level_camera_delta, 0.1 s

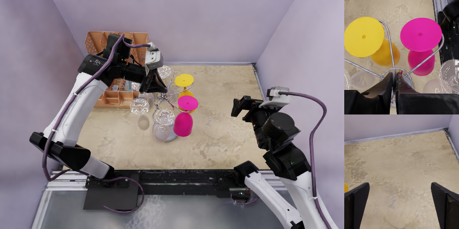R 286 521 344, 5 12 99, 99 11 -6, 89. L -27 487 381, 92 39 1, 1 -1 -100, 4. Camera 856, 0 87 48, 100 0 0

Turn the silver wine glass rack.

R500500500 L500500487499517500496
